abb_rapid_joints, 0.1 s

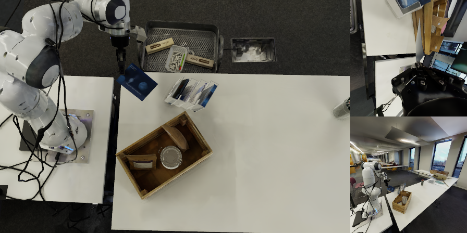R joints 39 2 22 -133 -21 93 -122, 240 237 232, 0 -71 -70, 21 -68 70, 1. Camera 485 -289 1517, -1 26 -97, 100 4 0
MoveAbsJ [39.2,2.2,21.5,-132.6,-21.1,92.8,-121.5], vmax, fine, tool0;
g_MoveTo 0.6;

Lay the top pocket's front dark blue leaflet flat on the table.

MoveAbsJ [40.7,2.6,23.1,-138.3,-29.8,95.2,-126.5], vmax, fine, tool0;
g_MoveTo 0.0;
